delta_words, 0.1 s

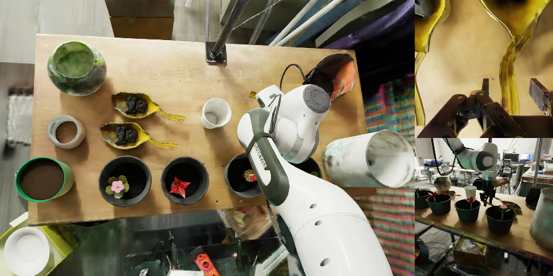R 338 807 175, 0 100 0, -25 0 -97, 50. Camera 842, 20 97 16, 98 -21 0

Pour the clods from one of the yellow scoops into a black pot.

R down 1 tipaway 0 close 4
